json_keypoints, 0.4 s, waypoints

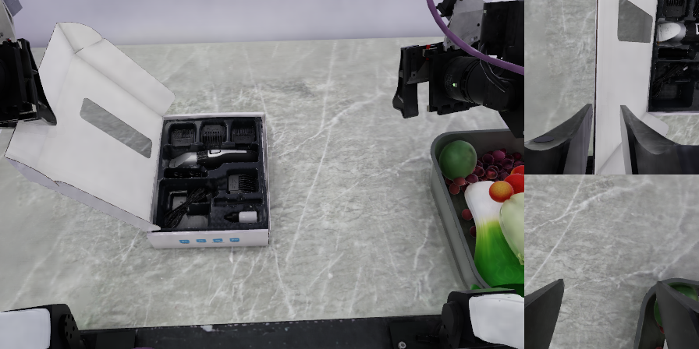R 341 -270 218, 78 16 -60, 20 -98 -1, 82. L 278 308 264, 58 -9 -81, 2 -99 13, 25. Camera -124 5 701, 55 -2 -83, -4 -100 0
{"right": {"points": [246.5, -289.9, 289.8, 330.5, -220.1, 218.4, 350.8, -320.5, 217.6]}, "left": {"points": [208.1, 318.9, 360.6, 278.3, 285.3, 266.5, 277.3, 329.8, 260.7]}}

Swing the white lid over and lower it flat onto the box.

{"right": {"points": [243.9, -290.8, 295.0, 328.3, -219.9, 225.1, 349.8, -320.3, 224.5]}, "left": {"points": [193.6, 332.9, 419.8, 277.1, 294.2, 339.5, 275.4, 338.3, 329.3]}}
